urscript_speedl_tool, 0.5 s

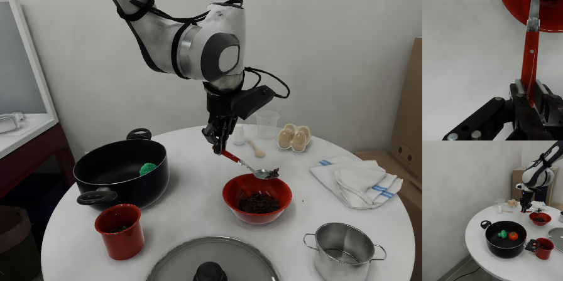R 1 331 629, -9 99 12, -61 4 -79, 16. Camera 453, -3 44 90, 100 7 0

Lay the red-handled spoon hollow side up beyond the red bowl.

speedl(in_tool([-0.058, -0.065, 0.097, -0.05, 0.45, -0.51]), a=5)
rq_move(254)
